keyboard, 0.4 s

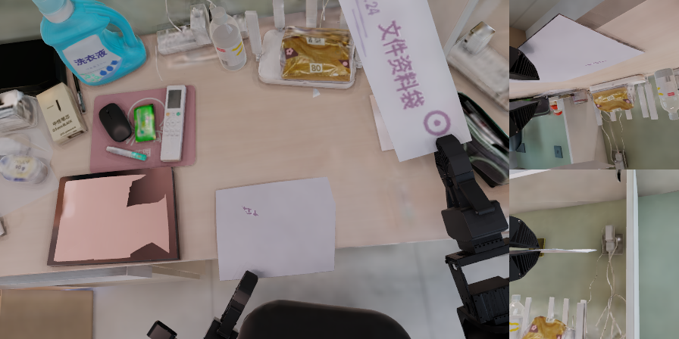R 211 612 218, -26 -21 94, -5 98 20, 2. L -122 830 30, 46 8 88, 22 -97 -3, 24. Camera 882, -13 95 30, 99 13 0

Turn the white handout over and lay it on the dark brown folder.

R> x2 L> a7 f15 s15 q3 l7
